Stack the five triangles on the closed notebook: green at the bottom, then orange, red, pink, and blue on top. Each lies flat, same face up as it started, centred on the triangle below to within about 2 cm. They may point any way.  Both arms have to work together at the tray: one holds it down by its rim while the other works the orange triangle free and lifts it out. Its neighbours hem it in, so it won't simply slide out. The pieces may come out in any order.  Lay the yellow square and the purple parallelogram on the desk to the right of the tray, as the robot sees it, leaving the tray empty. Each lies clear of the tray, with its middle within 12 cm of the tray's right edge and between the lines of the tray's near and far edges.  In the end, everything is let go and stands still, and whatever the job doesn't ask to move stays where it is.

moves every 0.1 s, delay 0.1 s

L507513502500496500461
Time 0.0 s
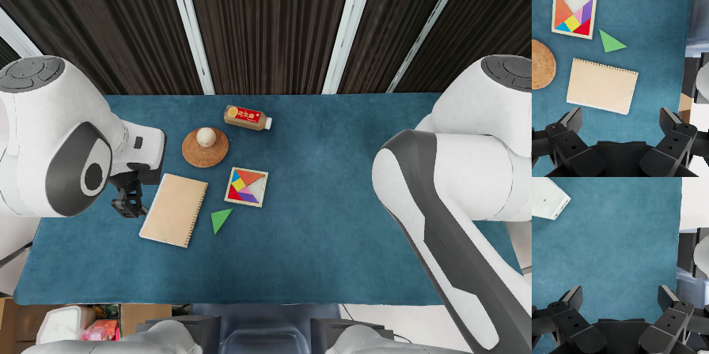C566 R562643302499600497494497400085e557557185 L435644304500600497500497400085e432557187

L514526505500492500461
L520539507500488500464
L526549508500486500473
L527553508500486500481
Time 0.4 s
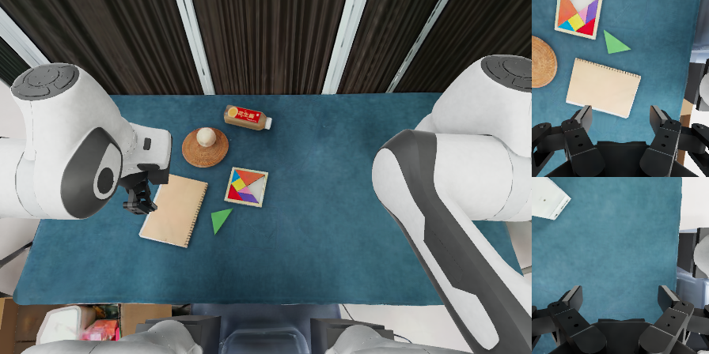C566 R562643302499600497494497400085e557557185 L438650306500600499508499400056e433556190

L527553508500485500490
L527552508499485499500
L527551508499485499500
L527551508500485499500
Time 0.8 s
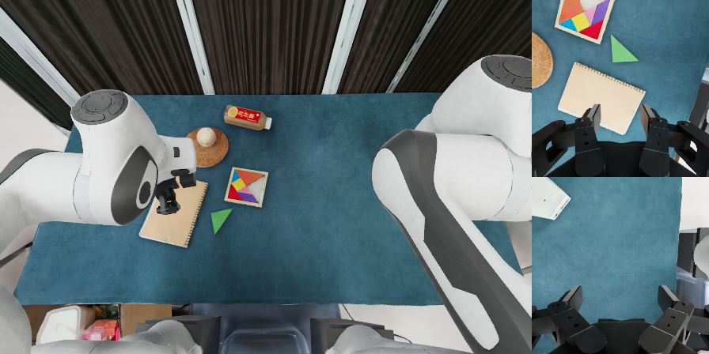C566 R562643302499600497494497400085e557557185 L445663308499600499521499402045e435553199

L528552508500485499500
L528552507500485499500
L528552507499485499500
L528552507499485499500
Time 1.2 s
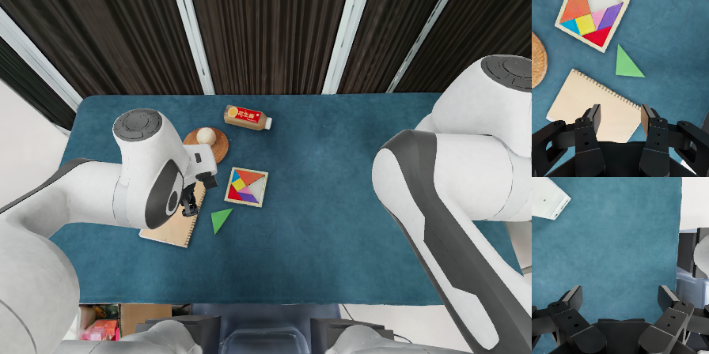C566 R562643302499600497494497400085e557557185 L452676310499600500534500406045e437551211

L528552508499484499500
L527550507499485499500
L521540506499488499500
L517534507499490499500
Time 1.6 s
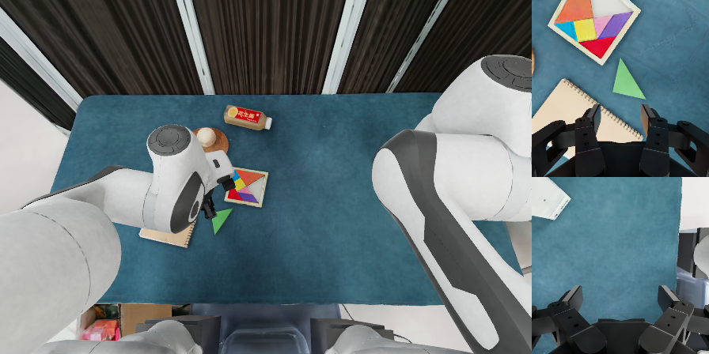C566 R562643302499600497494497400085e557557185 L459689311500600500547500412045e439550225

L513529509500492499500
L511525510500492500500
L510523509500493500500
L509521507500494500500
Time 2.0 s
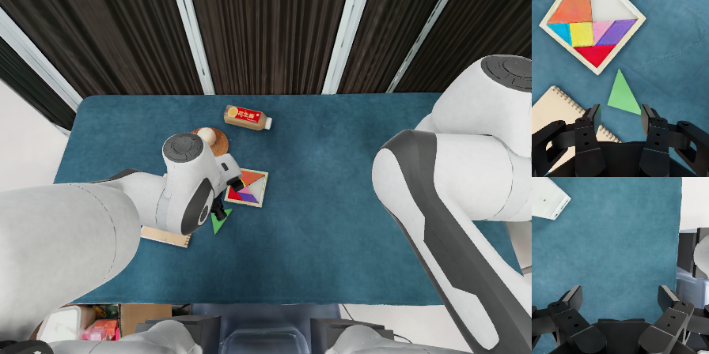C566 R562643302499600497494497400085e557557185 L462695312500600499553499415045e439551234

L508519507500496500500
L507517506500496500500
L507516506500496500500
L507515505500496500500
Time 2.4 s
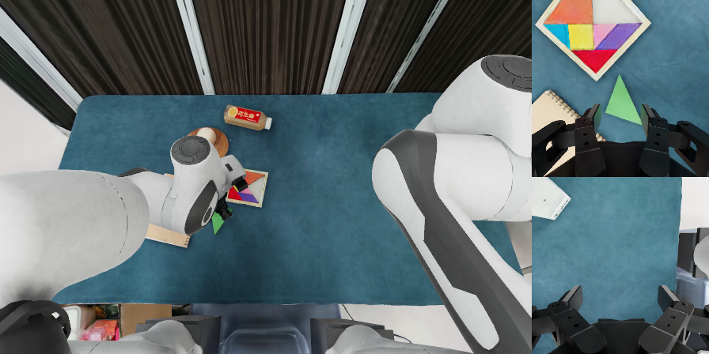C566 R562643302499600497494497400085e557557185 L464698313500600500556499417045e439551239

L507515505500497500500
L505512504
L504509504
L503507503
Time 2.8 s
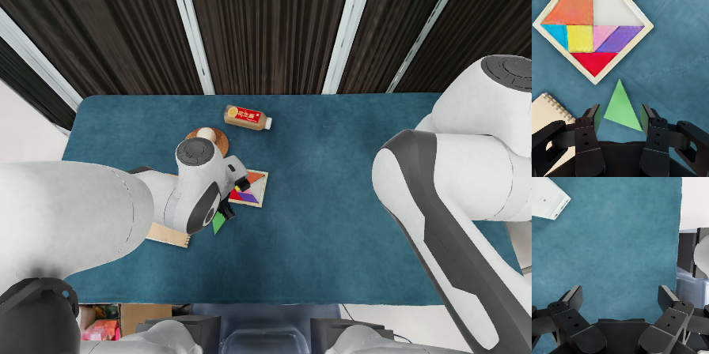C566 R562643302499600497494497400085e557557185 L465701314500600499558499419045e440552242

L502506503
L502505503
L502505503
L502505502
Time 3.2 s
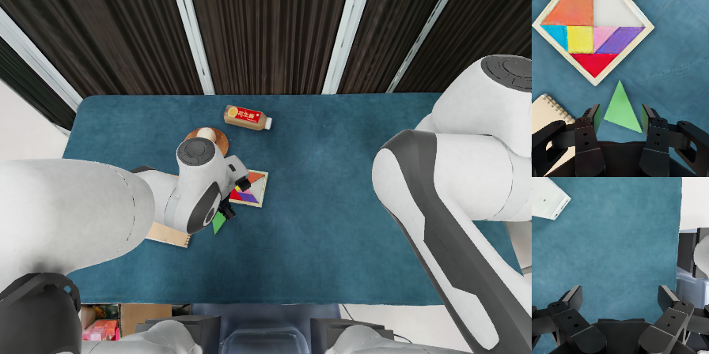C566 R562643302499600497494497400085e557557185 L465701314500600500558500419045e439553243

L501504502
L501503501
hold
hold
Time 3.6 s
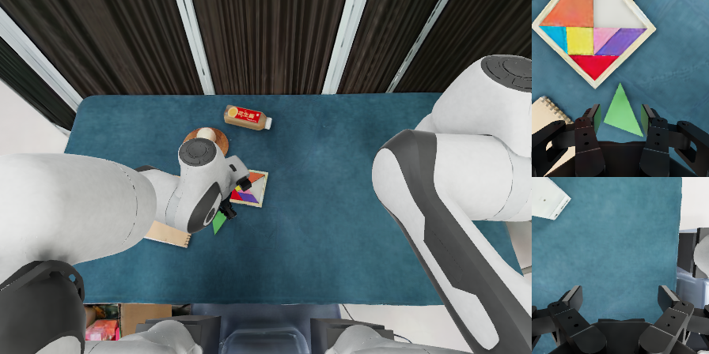C566 R562643302499600497494497400085e557557185 L466703315500600499559499419045e439553245

hold
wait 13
L499508499
L499517499
L499518499
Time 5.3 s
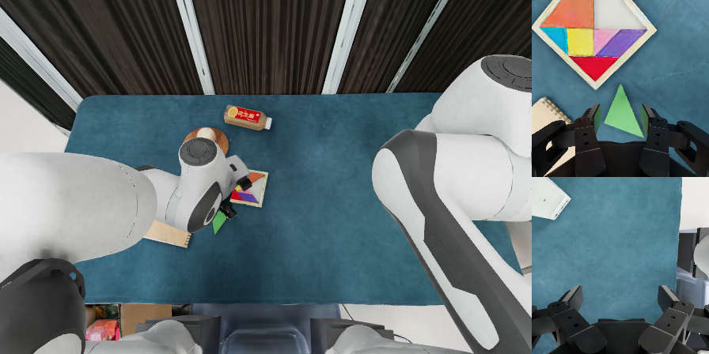C566 R562643302499600497494497400085e557557185 L466703315500600500558500419045e439553246

L499523499
L498524500
L498524501
L499522501
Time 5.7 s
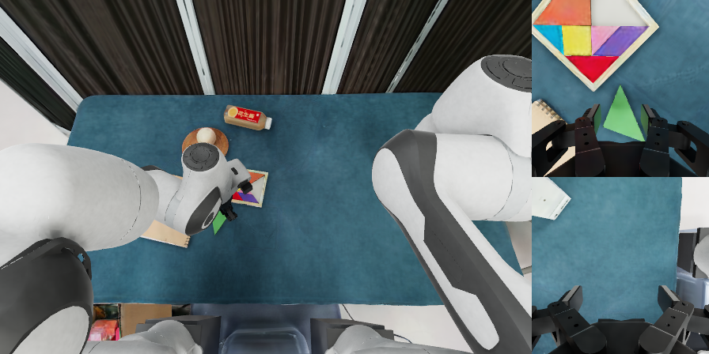C566 R562643302499600497494497400085e557557185 L465707314499600500558501419045e439555250

L500520502
L502518502
L503515503
L503514503
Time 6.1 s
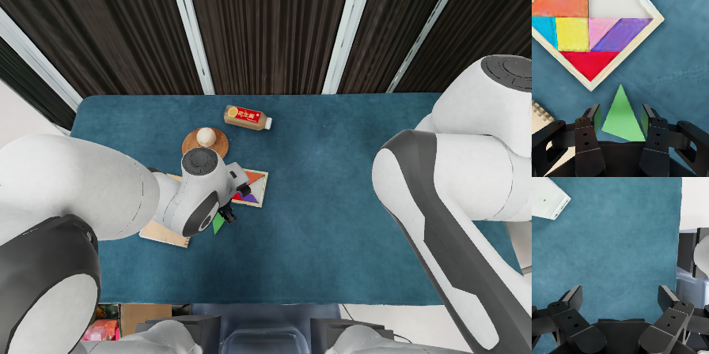C566 R562643302499600497494497400085e557557185 L465711314500600500558500419045e439556254

L503513504
L502512504
L502512504
L502511503
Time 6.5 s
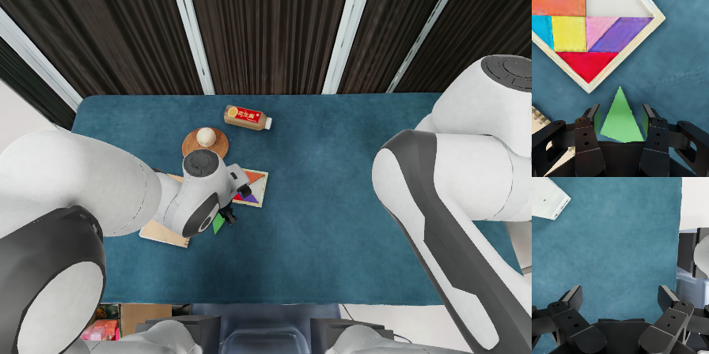C566 R562643302499600497494497400085e557557185 L465712314500600500558500419045e439557256

L502510503
L502509503
L502509504
L502508504
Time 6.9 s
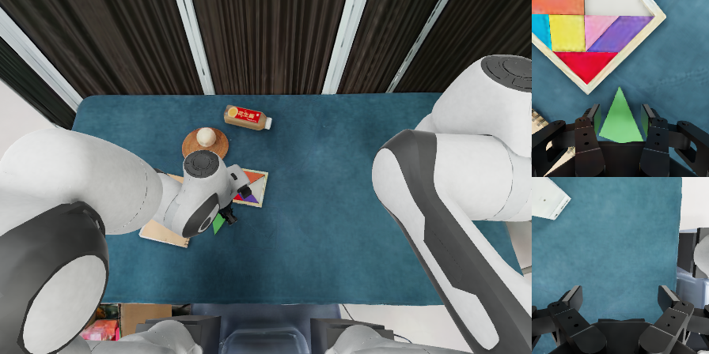C566 R562643302499600497494497400085e557557185 L465713314500600500558500419045e439558257

L502507503
L502506502
L501503501
hold
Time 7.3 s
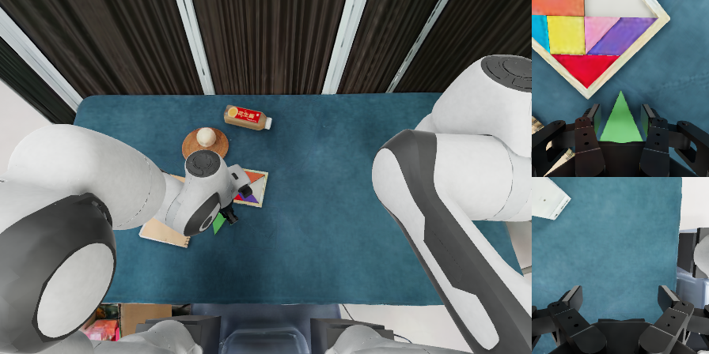C566 R562643302499600497494497400085e557557185 L466715315500600499559499419045e439559259

hold
L499498500
L499498500
L499498500
L499498500
L499498500
L499498500
L499498500
L499498499
L499498499
L499498499
L499499499
L499499498
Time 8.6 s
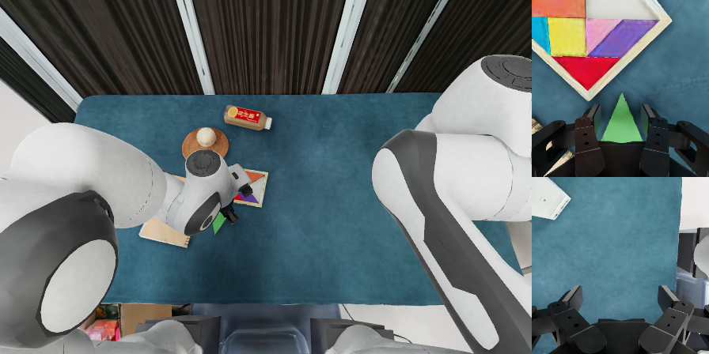C566 R562643302499600497494497400085e557557185 L466715315500600500559500419045e439559260

L499500498
L499500498
L499500498
L499500498
L499500498
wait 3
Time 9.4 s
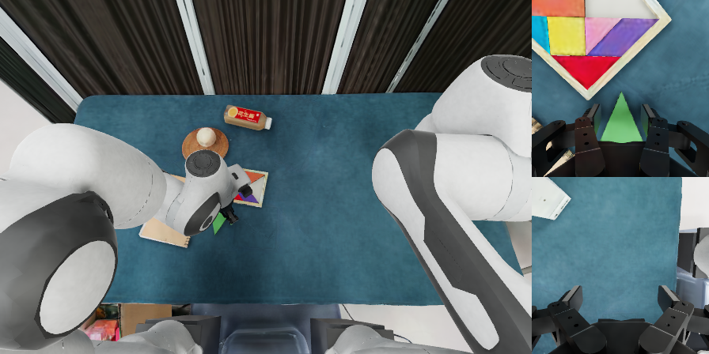C566 R562643302499600497494497400085e557557185 L466715315500600500559500419045e439559259

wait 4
L500500500500500500460
L500500500500500500460
L500500500500500500460
L500500500500500500466
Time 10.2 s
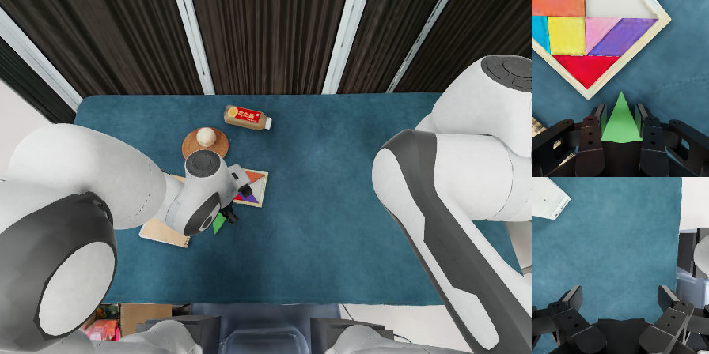C566 R562643302499600497494497400085e557557185 L465715315500600500559500419027e439559259

L500500499500500500473
L500501499500500500473
L500501500500500500473
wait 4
L500489500
L500479499
L486464502
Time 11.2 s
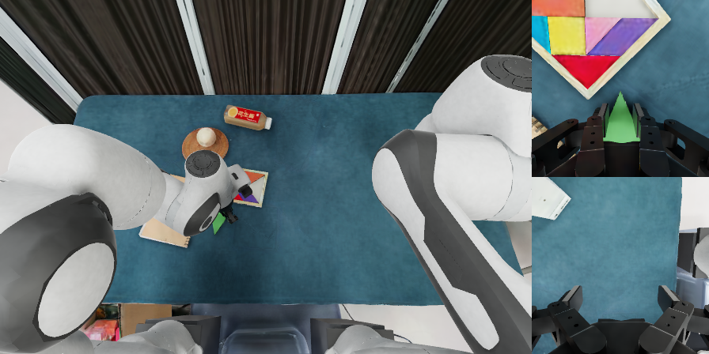C566 R562643302499600497494497400085e557557185 L465714315500600500559500419027e439557257

L472453504
L458458506500499500490
L451468506
L454480504
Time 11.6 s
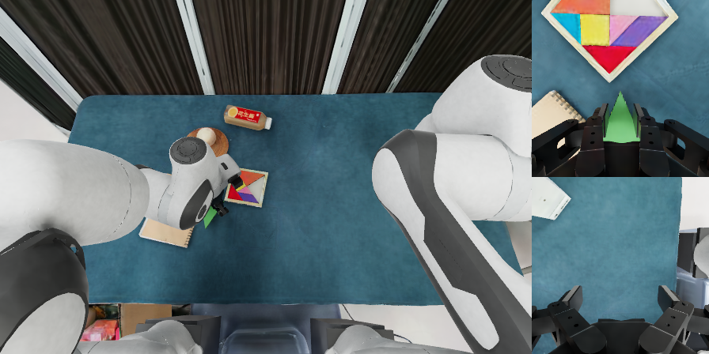C566 R562643302499600497494497400085e557557185 L456703318500600500559501420027e437554248

L455491503
L456497504
L458499505
L462506506499499499490
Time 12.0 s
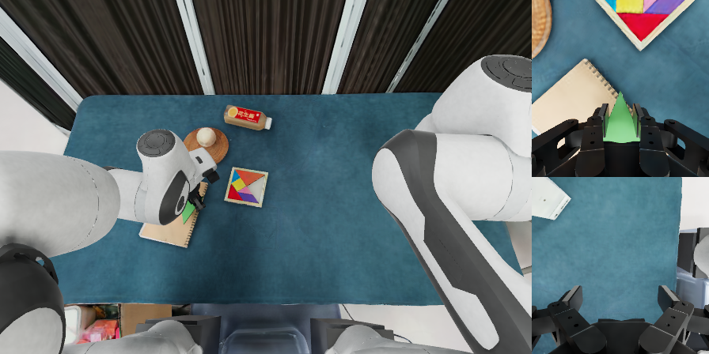C566 R562643302499600497494497400085e557557185 L441701320499600501560501420027e435552244

L468512506
L475516506
L481519508
L486518510
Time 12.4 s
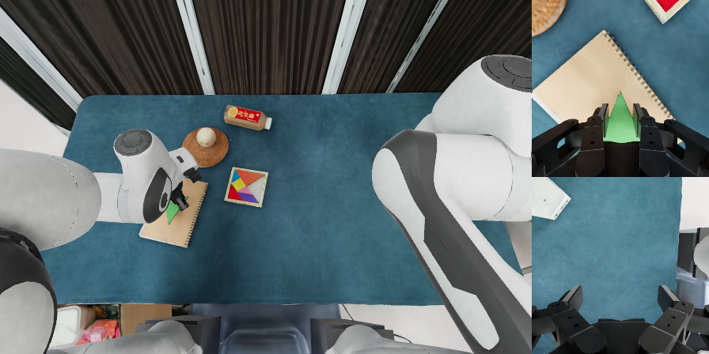C566 R562643302499600497494497400085e557557185 L432703319499600499561500421027e432553246

L492518511
L497518511
L499518511
L500515510
